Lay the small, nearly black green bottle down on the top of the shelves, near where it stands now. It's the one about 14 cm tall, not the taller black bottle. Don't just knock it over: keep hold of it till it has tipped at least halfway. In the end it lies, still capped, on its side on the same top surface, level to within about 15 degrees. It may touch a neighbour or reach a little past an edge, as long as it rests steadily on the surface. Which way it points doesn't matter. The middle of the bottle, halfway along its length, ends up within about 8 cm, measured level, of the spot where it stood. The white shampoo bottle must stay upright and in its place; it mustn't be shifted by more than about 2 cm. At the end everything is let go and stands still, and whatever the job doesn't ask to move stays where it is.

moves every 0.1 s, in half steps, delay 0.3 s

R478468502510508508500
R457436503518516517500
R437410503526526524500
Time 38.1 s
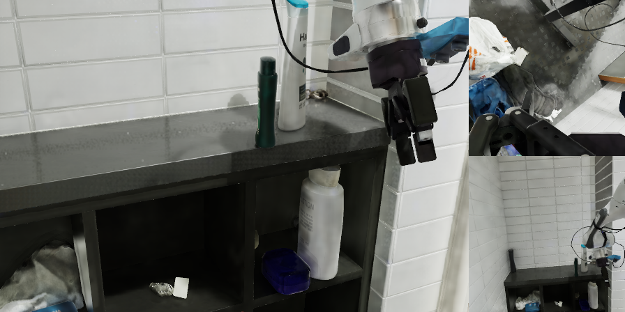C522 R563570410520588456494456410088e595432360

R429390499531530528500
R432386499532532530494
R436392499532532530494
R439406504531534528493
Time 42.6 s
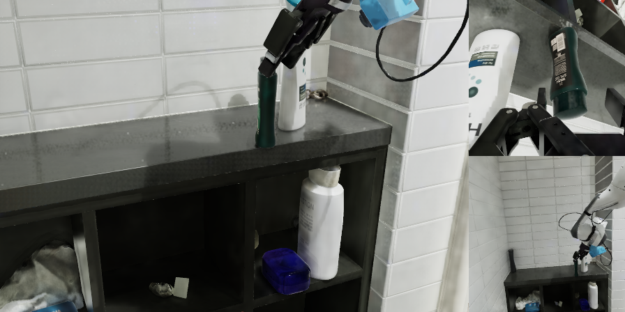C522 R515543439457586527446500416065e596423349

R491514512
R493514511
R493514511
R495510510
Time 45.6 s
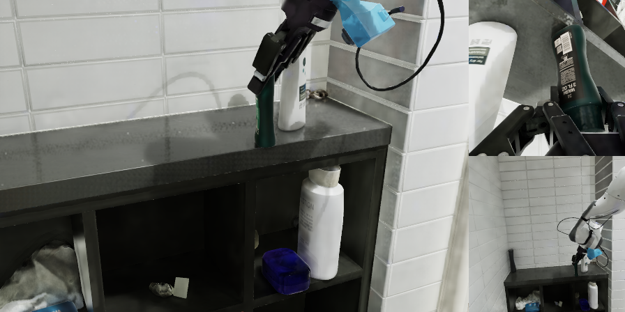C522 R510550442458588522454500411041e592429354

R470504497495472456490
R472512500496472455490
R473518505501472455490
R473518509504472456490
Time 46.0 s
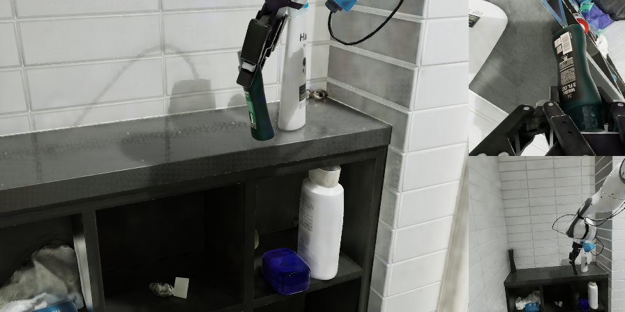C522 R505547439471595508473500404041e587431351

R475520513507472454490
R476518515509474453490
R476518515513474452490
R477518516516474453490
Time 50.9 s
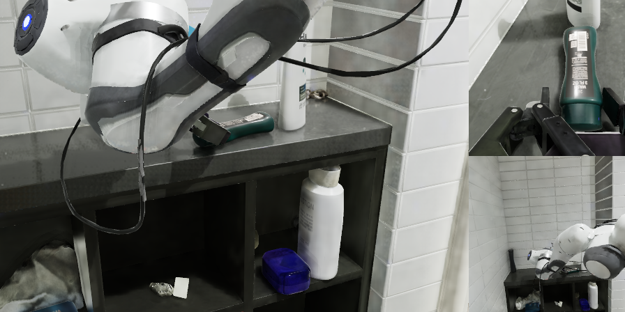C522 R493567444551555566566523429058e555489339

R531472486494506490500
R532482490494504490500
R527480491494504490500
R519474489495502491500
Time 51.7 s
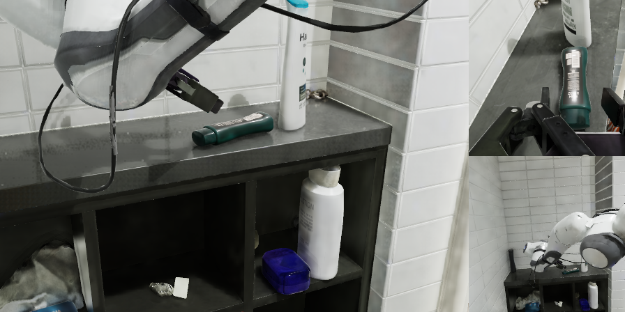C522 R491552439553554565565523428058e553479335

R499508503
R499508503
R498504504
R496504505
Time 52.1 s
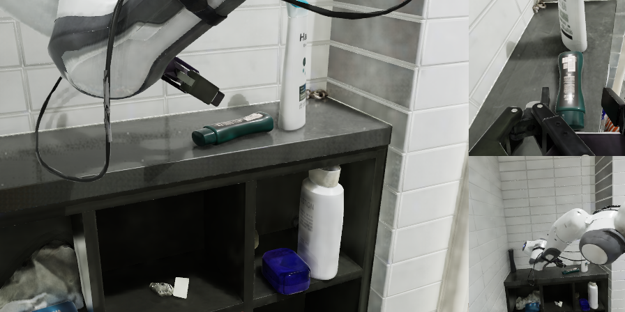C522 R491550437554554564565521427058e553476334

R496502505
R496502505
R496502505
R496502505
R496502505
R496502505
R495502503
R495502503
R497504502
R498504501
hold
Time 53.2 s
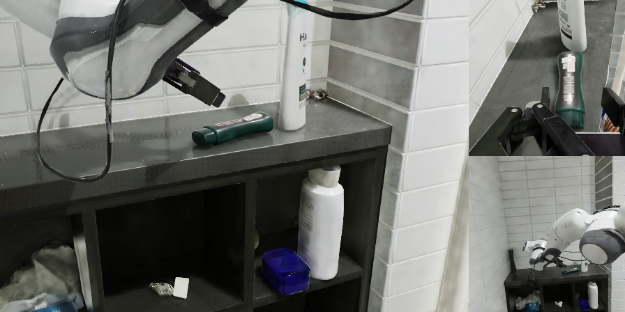C522 R491550437554554564565521427058e553477335

hold
hold
hold
hold
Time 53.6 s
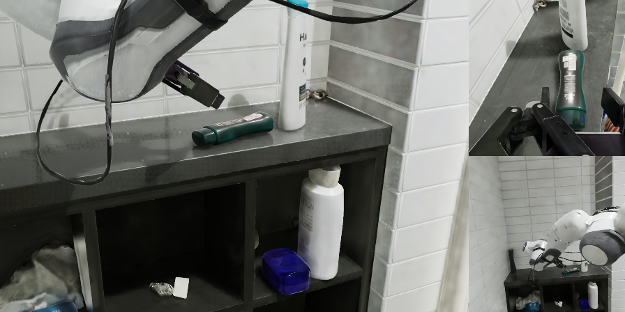C522 R491551438554554564565521427058e553477335

hold
hold
hold
hold
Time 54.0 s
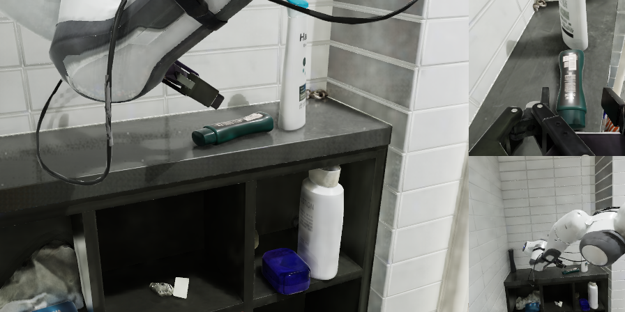C522 R491551438554554564565522427058e553477335

hold
hold
hold
hold
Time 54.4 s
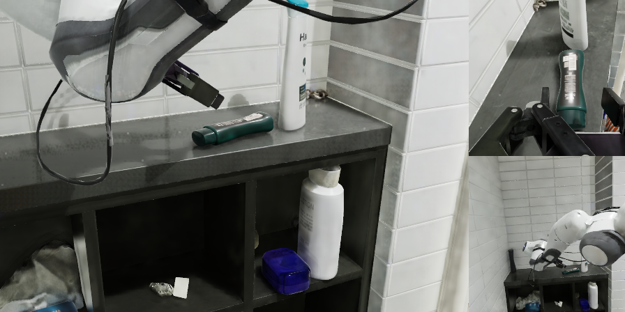C522 R491551438554554564565522427058e553477335

hold
hold
hold
hold
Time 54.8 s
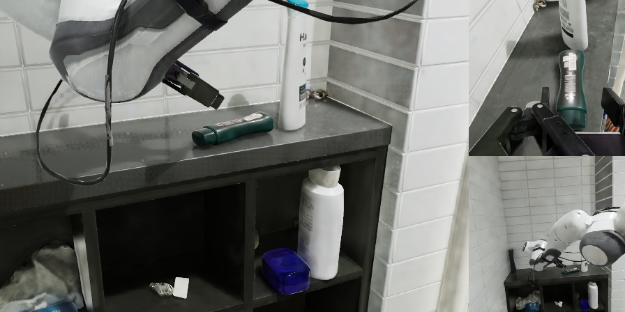C522 R491551438554554564565522427058e553477335

done
